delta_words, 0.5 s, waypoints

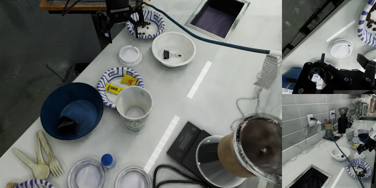R -57 476 456, 9 93 -36, 96 1 27, 88. Camera 540, 0 89 46, 100 0 0

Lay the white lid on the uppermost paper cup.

R right 7 up 6 near 6 tipnear 2 cw 1 tipright 1 open 1
